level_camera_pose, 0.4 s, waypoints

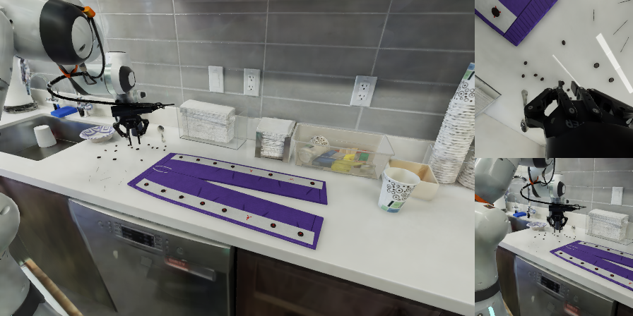R -423 438 920, 0 100 -1, -90 -1 -44, 29. Camera 481, 1 49 87, 100 -1 0
R394609480500600499410499456029

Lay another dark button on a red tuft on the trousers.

R394614484500600500412500453029
